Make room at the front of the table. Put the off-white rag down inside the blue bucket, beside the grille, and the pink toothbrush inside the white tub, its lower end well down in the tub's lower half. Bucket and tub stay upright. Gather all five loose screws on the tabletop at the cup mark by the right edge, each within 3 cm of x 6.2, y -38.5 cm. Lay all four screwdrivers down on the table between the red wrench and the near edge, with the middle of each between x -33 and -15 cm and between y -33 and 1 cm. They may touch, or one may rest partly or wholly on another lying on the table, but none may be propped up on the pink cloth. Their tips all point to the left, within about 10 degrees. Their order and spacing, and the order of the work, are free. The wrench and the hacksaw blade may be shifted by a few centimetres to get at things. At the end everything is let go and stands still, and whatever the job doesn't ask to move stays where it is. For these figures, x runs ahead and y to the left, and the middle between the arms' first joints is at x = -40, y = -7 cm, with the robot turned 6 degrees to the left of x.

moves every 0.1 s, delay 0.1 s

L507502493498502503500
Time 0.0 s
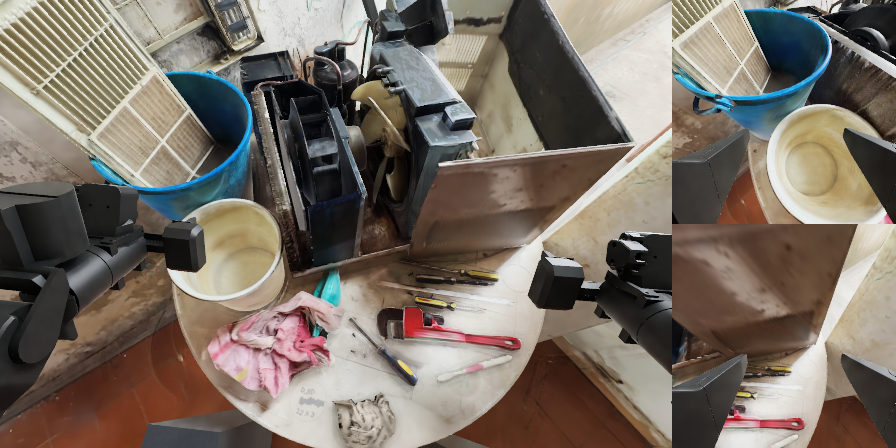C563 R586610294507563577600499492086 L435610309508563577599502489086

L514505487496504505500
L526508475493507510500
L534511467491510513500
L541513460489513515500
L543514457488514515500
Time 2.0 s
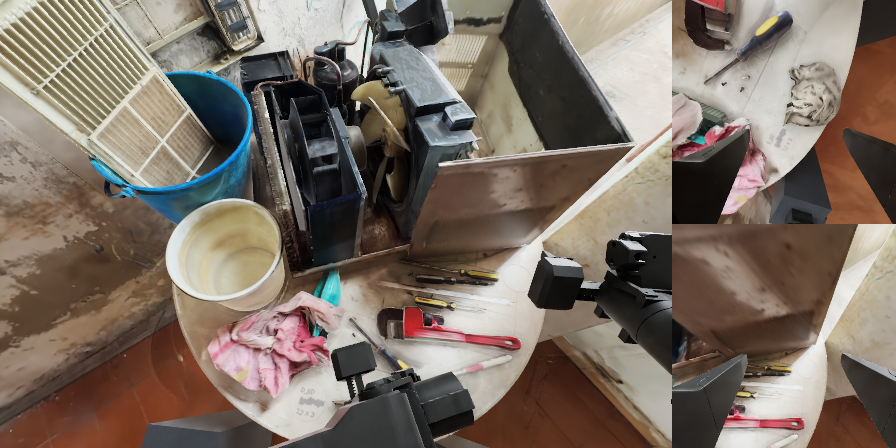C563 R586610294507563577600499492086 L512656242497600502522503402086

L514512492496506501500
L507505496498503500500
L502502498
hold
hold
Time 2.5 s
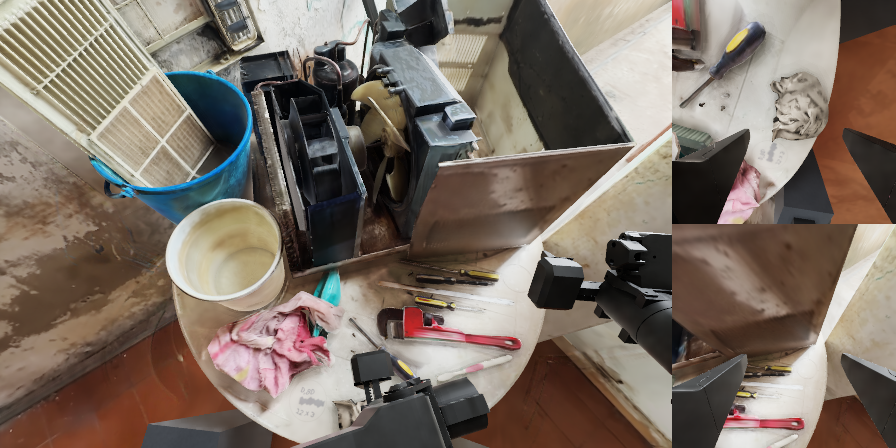C563 R586610294507563577600499492086 L515659240496600499516499401086

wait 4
L500508498
L500517496500502500500
L500529494500503500500
L500536493500503500500
L500536495
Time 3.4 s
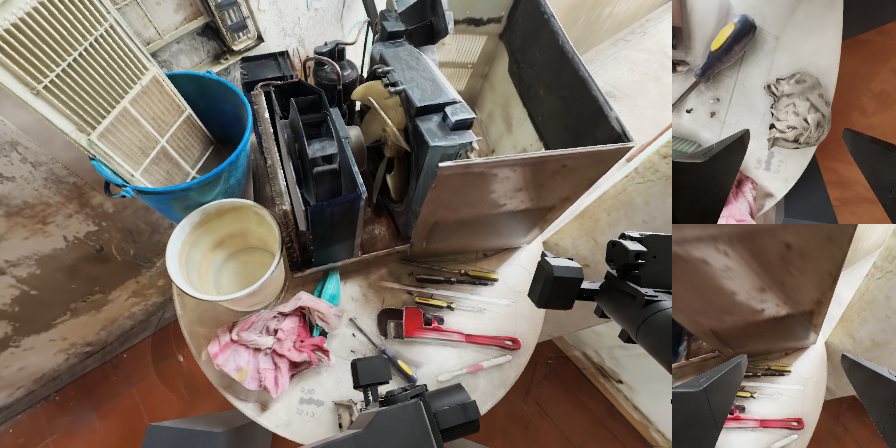C563 R586610294507563577600499492086 L515669238496600499513500401086

L499533498
L500525499
L500518499
L499509500
L500503500
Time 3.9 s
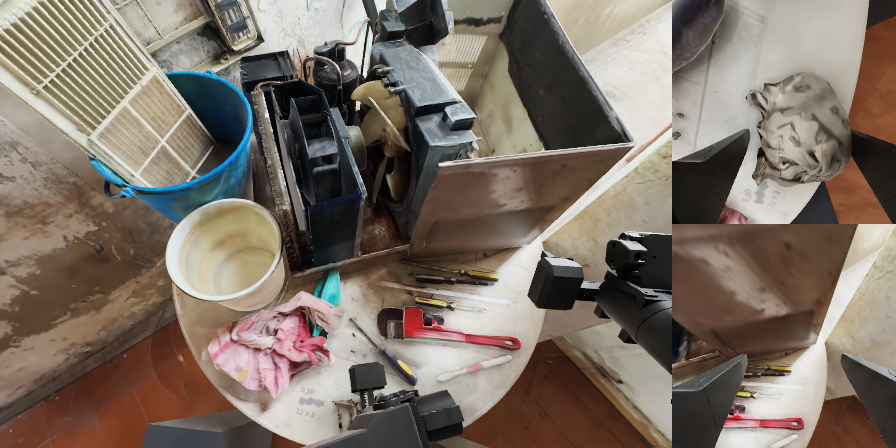C563 R586610294507563577600499492086 L515680238496600499512500401086

L500501500500501500460
L500500500500501500460
L500500500500500500460
L499501499500500500460
L500500500500500500462
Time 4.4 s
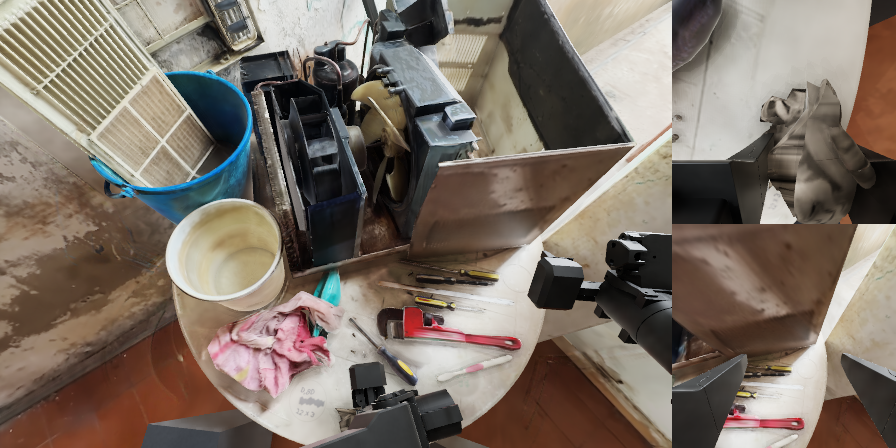C563 R586610294507563577600499492086 L515680238496600499512499401036

L499500500500500500465
L500500500500500500466
L500500500500500500466
L501491500
L499485501
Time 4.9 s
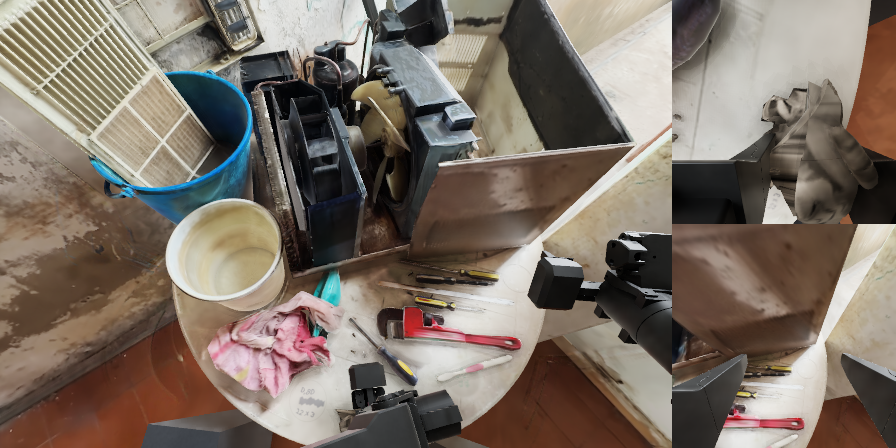C563 R586610294507563577600499492086 L515680238497600499512499401035

L499474502
L498467502
L498467502
L498471502
L499479501
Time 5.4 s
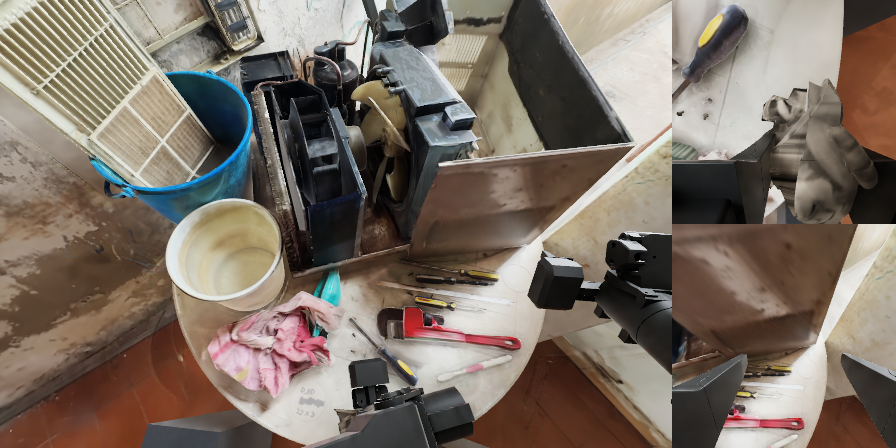C563 R586610294507563577600499492086 L514666238496600499512499401035

L500485500
L500493501
L500497500
hold
hold
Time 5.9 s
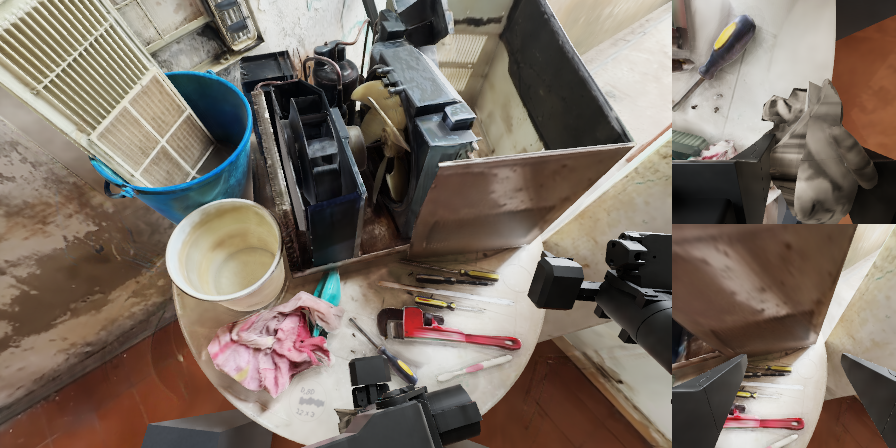C563 R586610294507563577600499492086 L514662239496600499512499401035

L496491505503500498490
L494482508505501496490
L487466515509502492490
L483455521512502489490
L478447525515502488490
L477444527516502488490
